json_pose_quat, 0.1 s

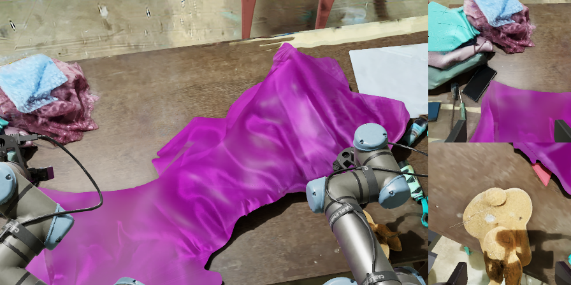R 240 -467 161, -18 -13 -97, 49 -87 3, 87. L 372 365 445, 50 3 -87, -1 -100 -3, 87. Camera -308 68 1720, 47 -10 -88, -20 -98 0
{"right": {"position": [0.240, -0.467, 0.161], "rotation": [0.043, 0.961, 0.251, -0.105], "gripper": 0.087}, "left": {"position": [0.372, 0.365, 0.445], "rotation": [0.015, -0.966, 0.008, -0.257], "gripper": 0.087}}

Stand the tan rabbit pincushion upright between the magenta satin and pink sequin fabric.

{"right": {"position": [0.224, -0.471, 0.148], "rotation": [0.034, 0.955, 0.266, -0.128]}}
